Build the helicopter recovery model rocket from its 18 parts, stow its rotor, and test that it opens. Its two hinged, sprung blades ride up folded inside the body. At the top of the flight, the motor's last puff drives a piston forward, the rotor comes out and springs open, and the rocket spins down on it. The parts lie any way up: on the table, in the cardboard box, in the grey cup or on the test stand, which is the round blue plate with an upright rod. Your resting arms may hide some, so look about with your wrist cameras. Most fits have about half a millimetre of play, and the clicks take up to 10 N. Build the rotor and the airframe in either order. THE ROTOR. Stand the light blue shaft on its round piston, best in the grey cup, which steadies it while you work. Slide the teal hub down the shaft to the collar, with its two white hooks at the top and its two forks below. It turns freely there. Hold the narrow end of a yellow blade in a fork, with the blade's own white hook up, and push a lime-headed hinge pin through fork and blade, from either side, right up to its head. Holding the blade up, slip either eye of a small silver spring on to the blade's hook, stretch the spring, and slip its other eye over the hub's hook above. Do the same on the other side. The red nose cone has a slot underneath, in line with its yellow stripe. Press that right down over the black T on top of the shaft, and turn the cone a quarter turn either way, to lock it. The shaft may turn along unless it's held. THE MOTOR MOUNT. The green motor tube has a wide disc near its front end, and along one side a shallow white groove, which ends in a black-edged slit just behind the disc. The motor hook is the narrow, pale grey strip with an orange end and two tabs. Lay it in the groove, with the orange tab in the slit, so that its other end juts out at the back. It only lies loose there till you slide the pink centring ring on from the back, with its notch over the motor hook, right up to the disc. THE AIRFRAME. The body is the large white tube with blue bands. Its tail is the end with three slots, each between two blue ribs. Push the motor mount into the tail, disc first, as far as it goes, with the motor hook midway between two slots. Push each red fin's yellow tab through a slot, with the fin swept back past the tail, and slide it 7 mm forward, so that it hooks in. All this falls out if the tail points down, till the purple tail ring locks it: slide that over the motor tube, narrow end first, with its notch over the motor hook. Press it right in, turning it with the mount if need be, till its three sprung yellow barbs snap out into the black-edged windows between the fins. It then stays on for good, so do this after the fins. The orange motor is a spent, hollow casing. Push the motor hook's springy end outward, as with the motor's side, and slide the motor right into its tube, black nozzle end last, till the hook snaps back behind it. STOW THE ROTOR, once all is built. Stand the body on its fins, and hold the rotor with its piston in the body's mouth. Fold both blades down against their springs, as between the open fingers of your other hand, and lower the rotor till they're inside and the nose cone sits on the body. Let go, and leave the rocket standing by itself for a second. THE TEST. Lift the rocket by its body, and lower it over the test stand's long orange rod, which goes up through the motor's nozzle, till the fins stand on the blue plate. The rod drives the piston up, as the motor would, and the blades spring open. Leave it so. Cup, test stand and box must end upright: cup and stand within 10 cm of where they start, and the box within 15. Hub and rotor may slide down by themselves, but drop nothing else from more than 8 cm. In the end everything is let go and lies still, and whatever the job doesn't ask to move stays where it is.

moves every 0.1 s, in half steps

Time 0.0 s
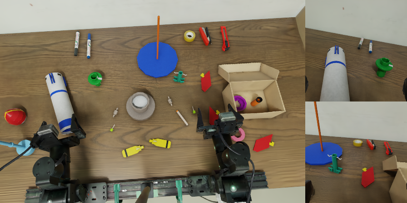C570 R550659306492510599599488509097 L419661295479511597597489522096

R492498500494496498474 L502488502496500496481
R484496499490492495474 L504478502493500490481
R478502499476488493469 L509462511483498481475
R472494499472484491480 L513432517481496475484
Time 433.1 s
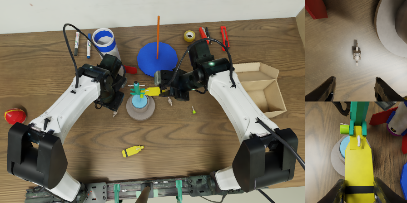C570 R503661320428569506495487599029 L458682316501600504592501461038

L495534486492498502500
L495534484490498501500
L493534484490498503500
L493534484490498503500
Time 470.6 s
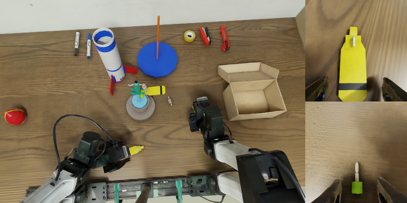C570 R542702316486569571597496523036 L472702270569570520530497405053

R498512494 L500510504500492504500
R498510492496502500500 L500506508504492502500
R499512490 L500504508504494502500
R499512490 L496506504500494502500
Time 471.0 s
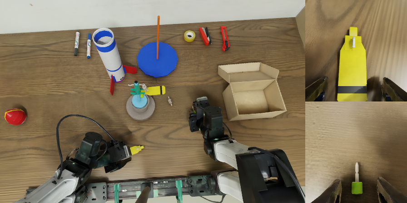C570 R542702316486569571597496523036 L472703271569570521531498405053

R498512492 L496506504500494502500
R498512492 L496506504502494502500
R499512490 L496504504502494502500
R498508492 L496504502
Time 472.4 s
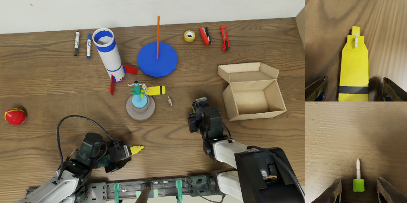C570 R542703315487570570597496522036 L472703271568570523533499406053

hold
hold
R500502498500500500464 L500502498500502500460
R500502498500500500464 L500502498500502500460
R502502498498500500488 L498502498500500502468
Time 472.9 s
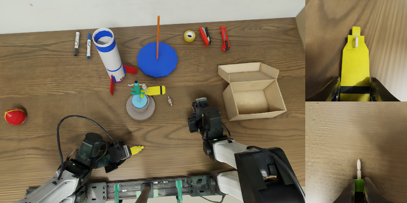C570 R542703315487570570597496522009 L472703271568569523533499406029

R502502498500500500492 L500502498500500502472
R502502498500500500492 L500500500500500500471
R502502498500500500492 L498500502500500500472
hold
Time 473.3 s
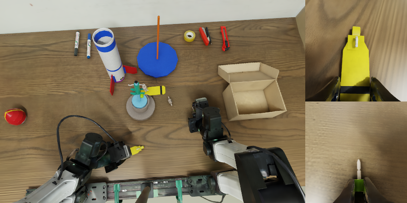C570 R542703315487570570597496522009 L472703271568570523533499406029

hold
hold
hold
R500486500 L505476512504500498490
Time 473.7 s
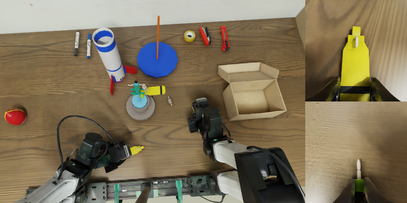C570 R542703315487570570597496522009 L472703271568570523533499405029

R500470500502500500492 L511454525510500495490
R478454501500504502491 L508432544510504497490
R456442508498510502492 L509414567510508499490
R453438522502512504492 L516410573514510495490
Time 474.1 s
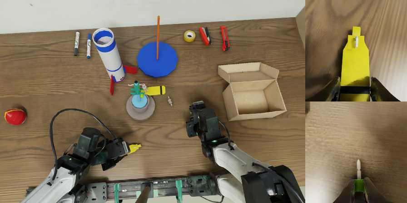C570 R539703309488578562597497524010 L470698274564575520534497406029

R451426527510518505491 L520410577516516493490
R447418523510522505491 L514416573510520495490
R439412519512524505491 L514412583510522495490
R427394520518528505491 L509398599513526491490
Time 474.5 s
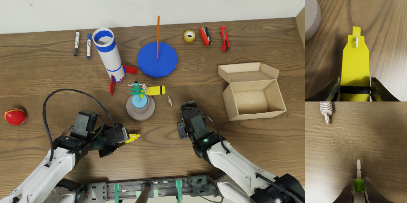C570 R530698305493582557598494521010 L468690284561578514529494405029

R417382516520532505491 L502392608513528491490
R419386526524530507491 L498396608515528487490
R426394536528530509491 L497404602519526485490
R438418535524526507491 L495416588517524485490
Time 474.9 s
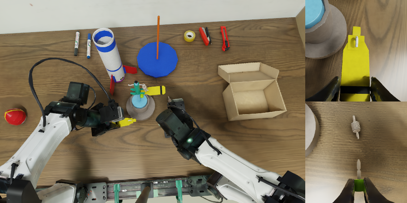C570 R518686305499580561599490513010 L465678298561579505520491402029

R422418528522522507491 L487414593515524481490
R400408527526518509491 L477408603515524479490
R393404524527516511491 L473414601519522477490
R403410519529516514491 L473422591521520477490
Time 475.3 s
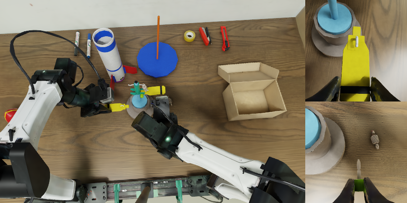C570 R504678305503576565599488509010 L458669310565576497512486402029

R415420514527516513491 L476430577519518477490
R416424506527514513491 L486440569521514479490
R418426502525512513491 L497450562521512481490
R424430502523510515491 L506456548517508483490
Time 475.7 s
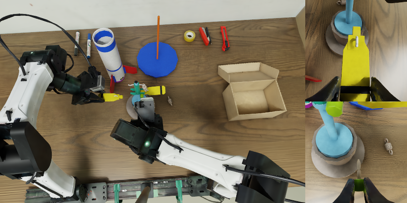C570 R493671304504571571599488506010 L454663317568573494504488401029

R438436505521510515491 L508462542515504485490
R447442509519508515491 L519472529511502487490
R451448513519506513491 L527478519509502486490
R455452514517506513491 L533480514507500488490
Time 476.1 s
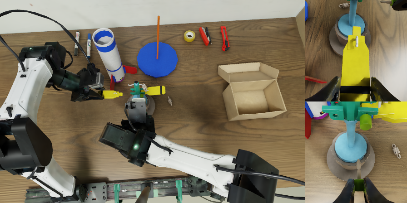C570 R487667304504567574599490504010 L454662319569572493502489401029

R459454514515504511491 L533482512505500488490
R461454512513504511491 L536484508503500488490
R469458510512502509491 L530484510503498488490
R473462515511502511491 L523484511503496488490
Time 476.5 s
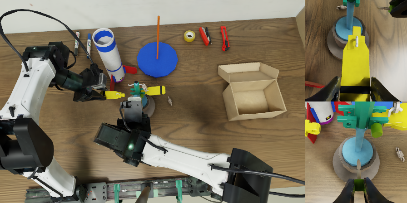C570 R484666304504565576600491503010 L456662318569572492500489401029

R479464519509502511491 L521486511503496488490
R479464525509502511491 L519486511503496488490
R481464525509502511491 L519486511503498488490
R479466521510502509491 L519486511503498488490
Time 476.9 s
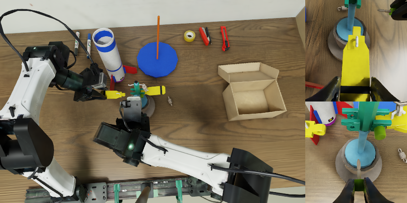C570 R483665305502565576600493503010 L456662319570571492501489401029

R483466519508502508491 L518488509503498490490
R483466519508502508491 L514490507502498494490
R483466517508502508491 L508494504
R483466517508502508491 L502496502
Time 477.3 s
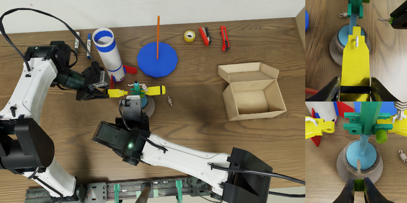C570 R482664306501564577600494503010 L458661319572569493501489401029

R487472513508502506491
R495484510506502502491
R500492506
R500496504
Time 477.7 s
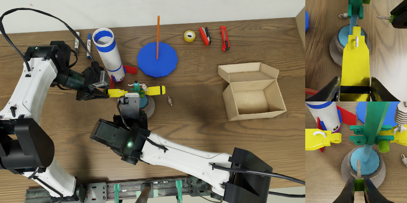C570 R481661307501562578600496502010 L458661319572569493501489401029

hold
hold
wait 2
L500498502
L502498502504500504490
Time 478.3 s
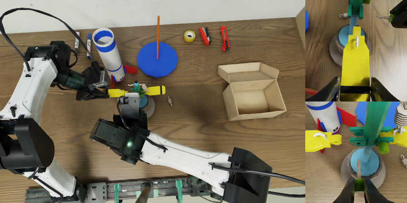C570 R481661307501562579600496502010 L458661320572569494501489401029

L506502504504500506490
L512504503504502506490
L510502499
L512498497500500502490
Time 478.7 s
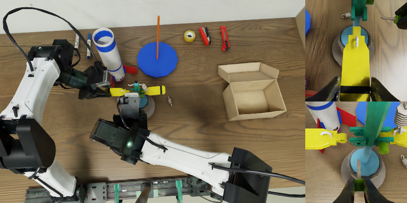C570 R481661307501562579600496502010 L460661321571570495501492400029

L512496497498498498490
L510496495
L508496494
L506496494
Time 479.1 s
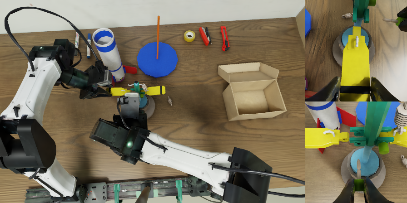C570 R481661307501562579600496502010 L461661321571570495501491400029

L506496492
L506496492
L506496492
L504496492
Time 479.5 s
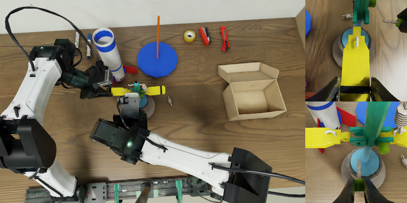C570 R481661307501562579600496502010 L461661321571570495501491400029

L502496494
L502496494
L500496496
L500496496
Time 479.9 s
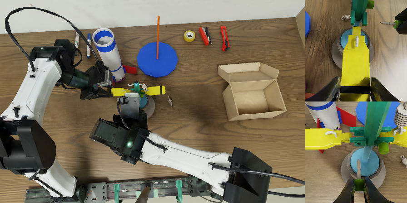C570 R481661307501562579600496502010 L461661321572569495501491400029

hold
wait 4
L498502498
hold
hold
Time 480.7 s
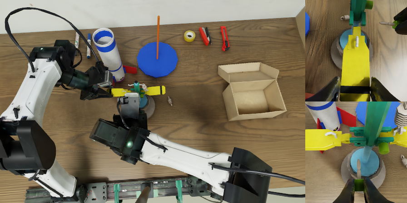C570 R481661307501562579600496502010 L461661320572569494501491400029

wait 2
L500500504
L502500504502500502490
L508500504
L514498505
L514500501
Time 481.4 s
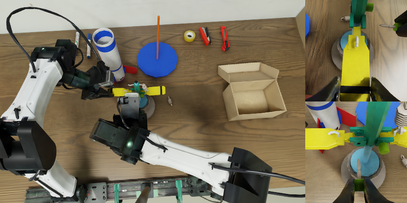C570 R481661307501562579600496502010 L463661321572569495501492400029

L510500499
L504502498
hold
hold
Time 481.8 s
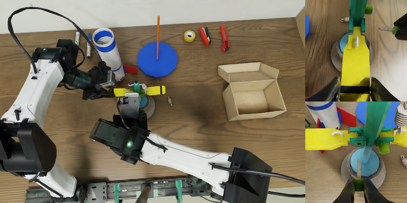C570 R481661307501562579600496502010 L464661320572570495501491400029

hold
hold
hold
hold
hold
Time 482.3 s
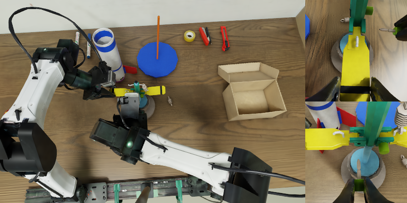C570 R481661307501562579600496502010 L464661320572570495501491400029

hold
L500498502
L502496506504500502490
L504494506
L506494504502502502490
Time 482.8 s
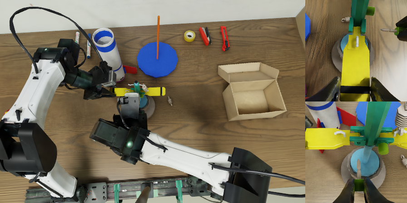C570 R481661307501562579600496502010 L464661321571570495501492400029

L506494500
L506496500500500500490
L504496502
L502496502
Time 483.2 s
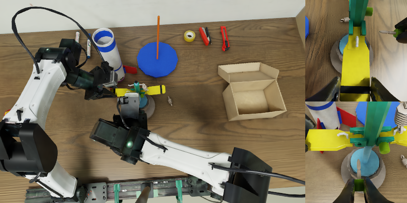C570 R481661307501562579600496502010 L465661320571570495501491400029

L500496502
L500496502
L500496502
L500496502
L500496502
L500496502
L500496502
L500496502
L500496502
L500496502
L500496502
L500496502
L500496502
L500496502
L500496502
L500496504
L500498504
L500498504
